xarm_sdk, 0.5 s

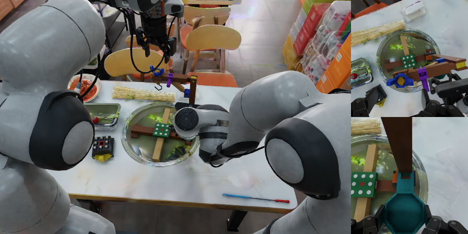R 466 -12 127, 49 -3 -87, -8 -100 -1, 64. L 556 118 447, 6 1 -100, -37 -93 -3, 74. Camera -120 -2 952, 63 5 -78, 8 -100 0
right.set_servo_cartesian([466.4, -11.7, 126.7, -179.2, -29.6, -5.2])
right.set_gripper_position(607)
left.set_servo_cartesian([555.8, 118.3, 446.6, -178.1, -3.0, -21.7])
left.set_gripper_position(701)

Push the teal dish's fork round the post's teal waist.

right.set_servo_cartesian([484.9, -15.3, 130.7, -178.9, -30.4, -5.9])
right.set_gripper_position(231)
left.set_servo_cartesian([555.9, 118.3, 446.6, -178.1, -3.0, -21.7])
left.set_gripper_position(707)
